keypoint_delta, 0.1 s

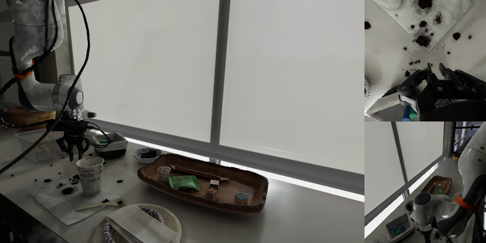R -443 364 804, -1 100 -1, -99 -1 -13, 32. Camera 419, 1 23 97, 100 -3 0

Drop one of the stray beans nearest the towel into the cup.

R497507515500500500508501502
